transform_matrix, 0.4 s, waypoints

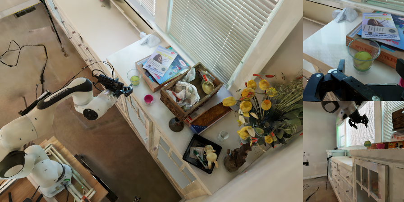R 637 -45 178, 85 25 -47, 29 -96 0, 87. Camera 239 -595 1245, 34 29 -89, 66 -75 0
matrix: 0.445 0.288 0.848 0.637 0.138 -0.958 0.252 -0.045 0.885 0.005 -0.466 0.178; gripper: 0.087

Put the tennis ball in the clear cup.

matrix: 0.456 0.288 0.842 0.634 0.135 -0.958 0.254 -0.047 0.880 -0.002 -0.475 0.179
